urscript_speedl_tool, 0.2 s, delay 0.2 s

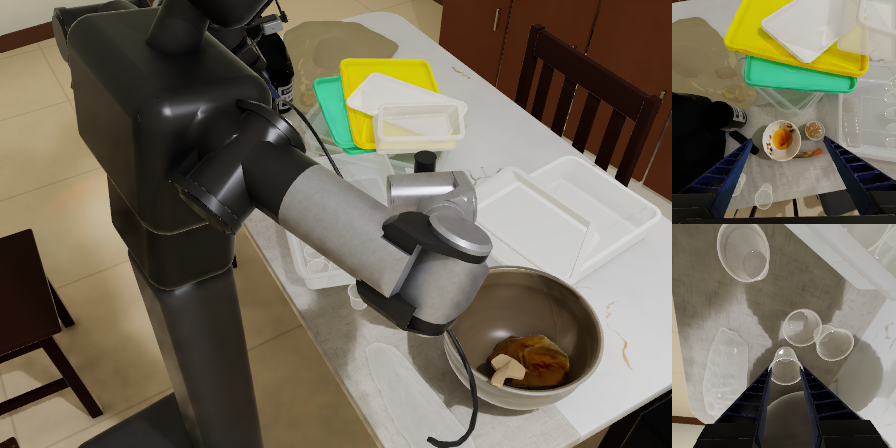R 152 933 722, -1 100 -1, 69 1 72, 40. L -150 802 1280, 54 82 19, 35 -1 -94, 103. Camera 978, 0 70 72, 100 1 0

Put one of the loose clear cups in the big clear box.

speedl(in_tool([0.082, 0.045, -0.115, -0.02, -0.01, 0.20]), a=5) # right
rq_move(162) # right
speedl(in_tool([0.000, 0.000, 0.000, 0.00, 0.00, 0.00]), a=5) # left
rq_move(0) # left
